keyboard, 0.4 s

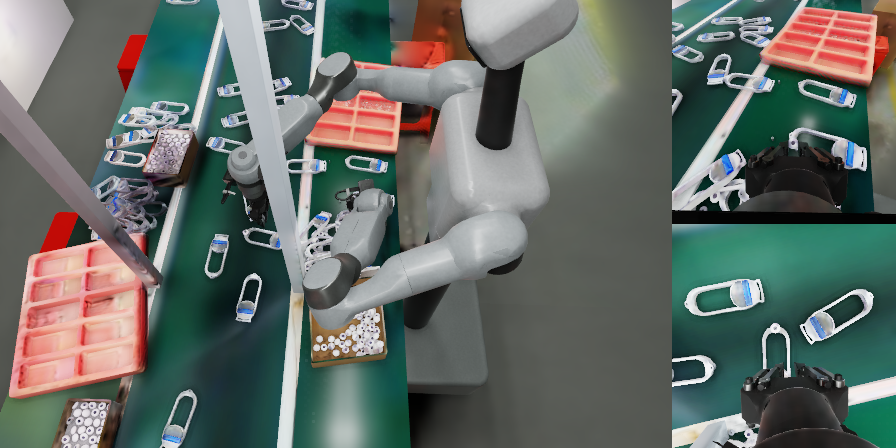R -225 1210 714, 1 100 0, 23 0 97, 19. L 65 1215 812, -15 76 63, 97 0 23, 17. Camera 1272, 0 86 51, 100 0 0

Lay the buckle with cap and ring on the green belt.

R> r9 L> x14
